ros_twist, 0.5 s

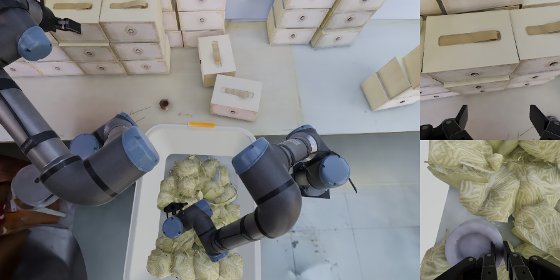R -253 108 -137, 0 0 -100, 35 -94 0, 15. L 375 529 411, 47 -1 -88, -2 -100 0, 87. Camera -200 -15 1087, 31 2 -95, 9 -100 1

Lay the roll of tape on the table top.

right_twist: {linear: {x: 0.208, y: 0.032, z: 0.234}, angular: {x: 0.00, y: 0.00, z: 0.00}}
right_gripper: {position: 0.000}
left_twist: {linear: {x: 0.000, y: 0.000, z: 0.000}, angular: {x: 0.00, y: 0.00, z: 0.00}}
left_gripper: {position: 0.087}
